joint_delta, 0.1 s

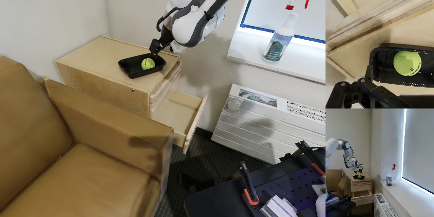R joints 7 42 5 -103 -23 170 13, 733 176 123, 43 6 -90, -30 95 -7, 89. Camera 59 421 483, 67 -26 -70, -32 -95 5

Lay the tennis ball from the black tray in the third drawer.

R493539527572523451491500
